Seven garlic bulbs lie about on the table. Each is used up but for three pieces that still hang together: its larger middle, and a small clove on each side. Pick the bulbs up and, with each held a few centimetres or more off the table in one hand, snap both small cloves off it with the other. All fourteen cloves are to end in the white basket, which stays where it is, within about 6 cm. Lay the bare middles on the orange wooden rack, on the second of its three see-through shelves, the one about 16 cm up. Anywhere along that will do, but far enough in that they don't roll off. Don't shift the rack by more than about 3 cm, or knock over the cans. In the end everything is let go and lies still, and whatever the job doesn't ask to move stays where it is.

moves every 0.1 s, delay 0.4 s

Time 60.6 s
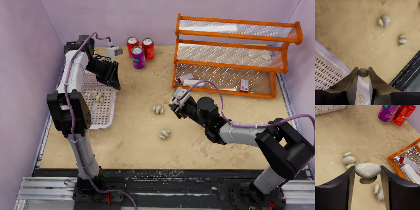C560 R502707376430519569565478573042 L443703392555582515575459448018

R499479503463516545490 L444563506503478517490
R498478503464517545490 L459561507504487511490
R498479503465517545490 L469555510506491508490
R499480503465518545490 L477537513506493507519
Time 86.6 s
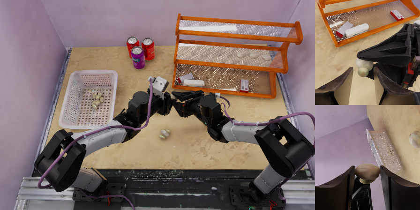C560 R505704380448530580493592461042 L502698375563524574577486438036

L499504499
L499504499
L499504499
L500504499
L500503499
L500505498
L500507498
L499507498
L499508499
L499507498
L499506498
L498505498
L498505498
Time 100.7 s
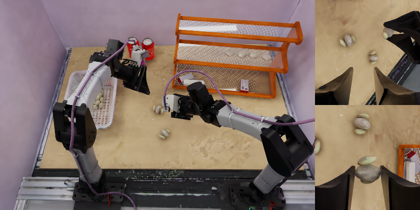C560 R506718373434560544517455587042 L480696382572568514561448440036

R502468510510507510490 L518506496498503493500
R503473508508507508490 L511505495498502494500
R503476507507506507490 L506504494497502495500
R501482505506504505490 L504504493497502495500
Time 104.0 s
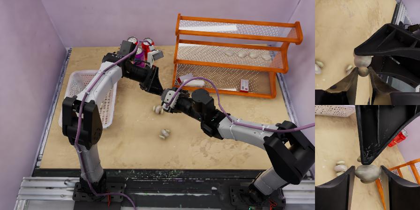C560 R496696376423521561542445572042 L491691378587548497533436430018

R500493503466520537490 L400522502493467541490
R498491504464521541490 L393521503493463542490
R496487505465522543490 L392524502492461541490
R496486505465522545490 L393526502491460541490
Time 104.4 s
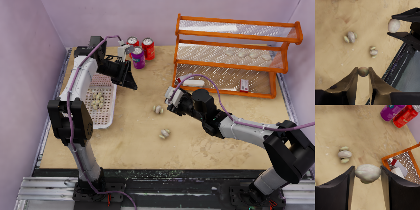C560 R501704377430531564551460576042 L464694385573566514561445443018

R495485505466523546490 L402535502493464536490
R496485505467523546490 L411542505495468532490
R496486506468523547490 L430562504497478523490
R497487506468523548490 L445574506499486516490
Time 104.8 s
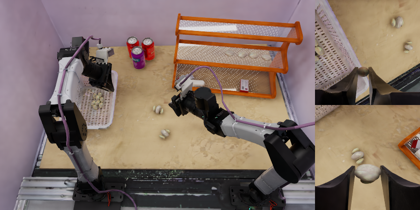C560 R503706377434533568573505568042 L436701387539588527590469469018

R497487506469523549490 L460573508500492511490
R497485506470523549490 L468565512502494509490
R497482507472523550490 L475541515504496508519
R498480508473524550490 L480524514505497508519
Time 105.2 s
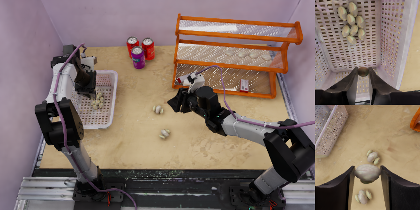C560 R504706378439534572576552539042 L415714386510596527599491495018

R498480508478521545490 L482510511505498507518
R499480508483518540490 L484505506503498506500
R498479508491512529490 L488490501500498506500
R497479506497508520490 L492475498499498505500
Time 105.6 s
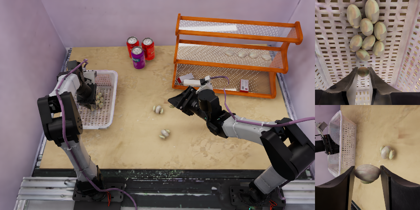C560 R504708378444536575554584500042 L410734386506597525600494499026

R496480505501504513490 L497447497499498505500
R496481504504502509490 L502420499500498505500
R495482503504501507490 L513408498508498506500
R495483502505500506490 L525410491514499506500
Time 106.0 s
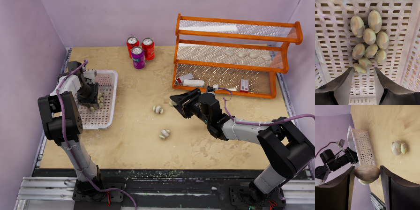C560 R505708379448536578525593474042 L410735388505596528600495499036

R495485502504500505490 L545437479527502504500
R497488502504500504490 L556461476538503502500
R498492501503500502490 L564482477547505497500
R499496500 L566478495557505492500
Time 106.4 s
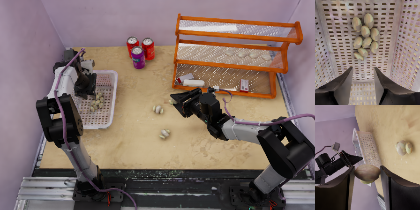C560 R506706380448534579519594472042 L412717391504595532600496498036

L566468511565506485500
R499502499 L568461516567507479500
R499502499 L571454515565509473500
R499502498 L576449511564512467500
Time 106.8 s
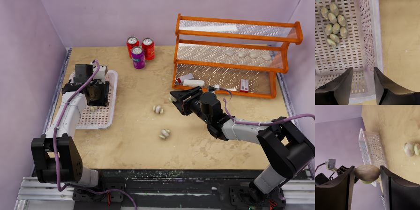C560 R505703381448529580515596475042 L432710375510582557599497486036

R499502499 L585448502553516467500
R499502499 L594447493544519467500
R499502498 L602450486532523471500
R499502499 L603452482522524474500
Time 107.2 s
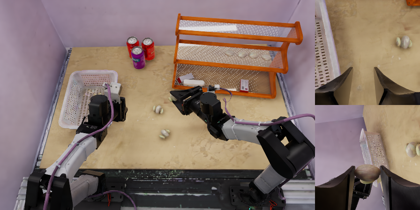C560 R505703381448528581514596476042 L452712372529546584595492471036

R500502499 L580453497516515479500
R500502499 L551456518512504484500
R501502500 L531456536511497486500
R501502500 L523463537509495489500
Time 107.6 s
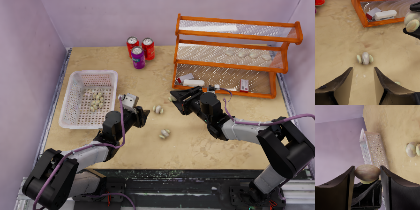C560 R505703381448528581514596476042 L480711368557517580582483445036

R500502499 L514472528507494491500
R500502499 L508475522506494493500
L503476517505494493500
L501476515505494494500
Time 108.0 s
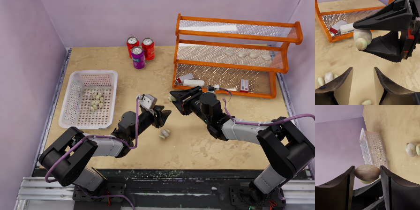C560 R505703381448528581514596476042 L498707368569507572572479433036

L500478514505494494500
L500479514505494494500
L499479514505494494500
L499479514505494494500
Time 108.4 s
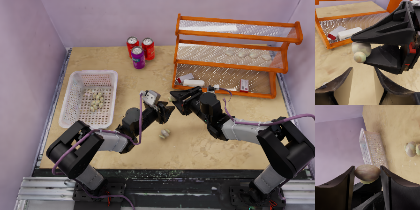C560 R505703381448528580515596476042 L501705371569504572571479433036

L499481512504495495500
L499487508503496496500
L499495504501497498500
hold
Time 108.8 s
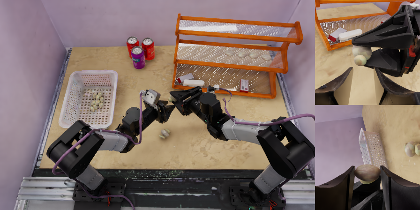C560 R505703380448529580515596476042 L501704373568503573572478434036

L500502499
L501502498
L501502498
L501502498
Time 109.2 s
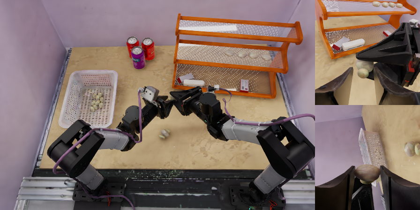C560 R505703380448529580515596476042 L501700375565497576574478436036

L500502499
L500502499
L500502499
L500502499
L500502499
L500502499499501501464
L500502499499501501464
L499502500499501501477
L499502500499500501483
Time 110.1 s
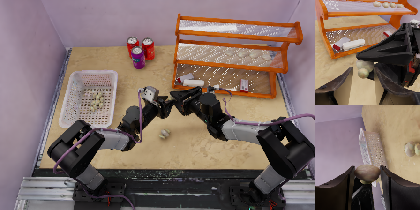C560 R505703380448529580515596476042 L501700375565497576574477437036

L499501500499500501483
L500501499500501501483
L496501497
R500498501 L492501494
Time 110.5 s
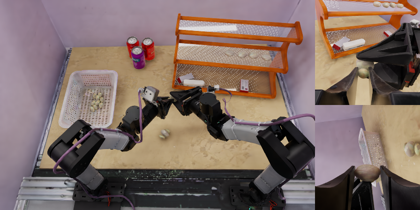C560 R505703380448529580515596476042 L501700375565497576574477437018

R500498501 L485502486
R500498501 L477503479
R502498503 L467504469
R507498507 L460505465
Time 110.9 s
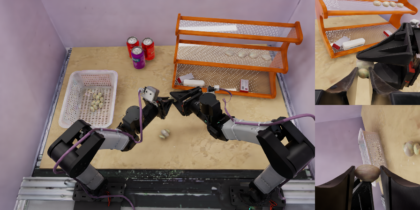C560 R505704380448529580515596475042 L501700375565498576574477437018

R515499514501507499490 L449507467497497503490
R524500523502512498490 L440510472494493507490
R528496525508510490490 L430511495483485516490
R519492515512502482490 L426521511471481525490
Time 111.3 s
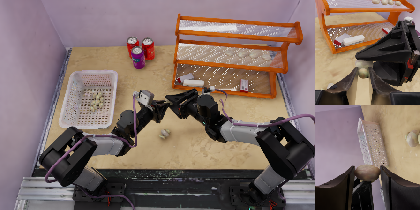C560 R499703375440529574516596476042 L496700369566498575573477435018

R526486520520499469490 L420536526456478532490
R537477530526500459490 L417542530448478535490
R543467537529500451490 L413549526441480533490
R544463538529500446490 L412551520438481530490
